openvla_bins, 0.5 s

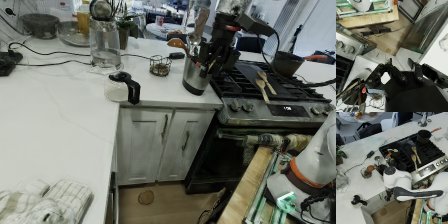R 133 -121 536, -21 84 50, -76 18 -62, 55. Camera 439, 17 -77 -62

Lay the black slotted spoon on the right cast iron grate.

70 76 176 206 160 187 109
